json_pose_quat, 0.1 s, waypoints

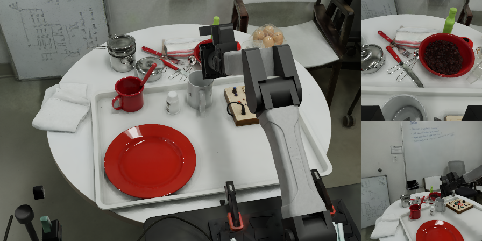R 658 5 123, 81 1 -59, 1 -100 0, 34. Camera -277 288 947, 67 -13 -73, -20 -98 0
{"arm": {"position": [0.658, 0.005, 0.123], "rotation": [0.003, -0.891, -0.006, -0.454], "gripper": 0.034}}

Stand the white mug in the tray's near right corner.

{"arm": {"position": [0.662, -0.001, 0.102], "rotation": [0.004, -0.900, -0.006, -0.437]}}
